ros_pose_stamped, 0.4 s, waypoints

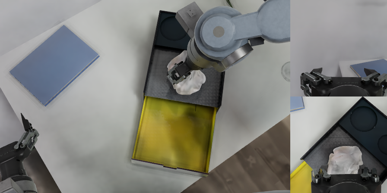R 399 -237 88, 21 1 -98, 0 -100 -1, 71. L 537 206 107, 95 -14 -28, -15 -99 2, 103. Camera 135 63 931, 30 -20 -93, -56 -83 0
right_pose: {position: {x: 0.3995, y: -0.2368, z: 0.0878}, orientation: {x: -0.994, y: 0.002, z: -0.105, w: 0.004}}
right_gripper: {position: 0.0707}
left_pose: {position: {x: 0.5374, y: 0.2057, z: 0.1068}, orientation: {x: 0.798, y: -0.054, z: 0.599, w: 0.050}}
left_gripper: {position: 0.1032}

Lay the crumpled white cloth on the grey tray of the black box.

right_pose: {position: {x: 0.4045, y: -0.2418, z: 0.0761}, orientation: {x: -0.994, y: 0.001, z: -0.106, w: 0.001}}
right_gripper: {position: 0.0553}
